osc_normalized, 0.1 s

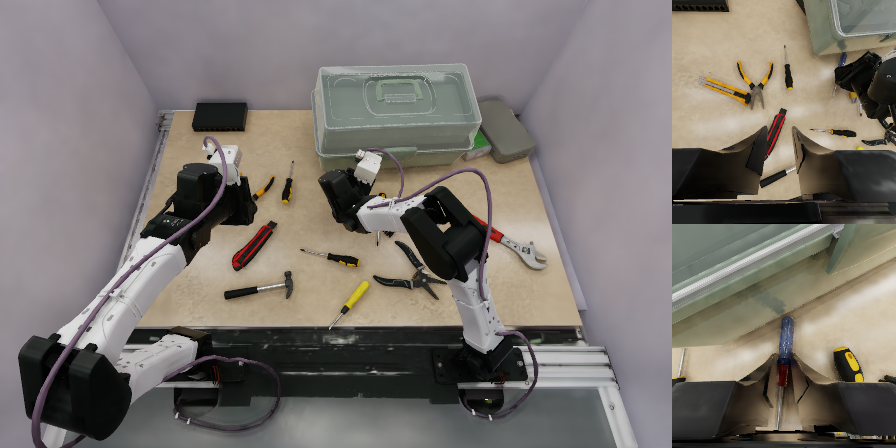R 462 -45 21, 86 -23 -45, -35 -92 -18, 20. L 317 216 163, 75 -21 -62, -15 -98 15, 39. Camera -109 12 864, 48 0 -88, 0 -100 0

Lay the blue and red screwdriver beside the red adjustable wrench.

[0.000, 0.000, 0.000, 0.000, 0.000, 0.000, 1.00, 0.000, 0.000, 0.000, 0.000, 0.000, 0.000, 0.13]
